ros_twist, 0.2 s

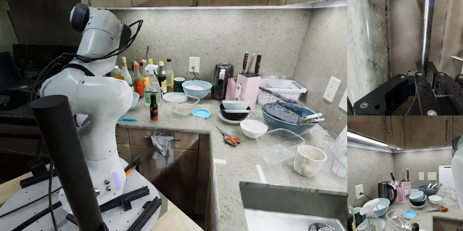R 156 459 -76, 62 50 -60, -48 -36 -80, 12. Camera -192 -524 544, 64 61 -47, 69 -72 0

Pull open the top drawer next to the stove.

twist: {linear: {x: -0.061, y: -0.048, z: 0.010}, angular: {x: -0.16, y: 0.59, z: 0.20}}
gripper: {position: 0.000}
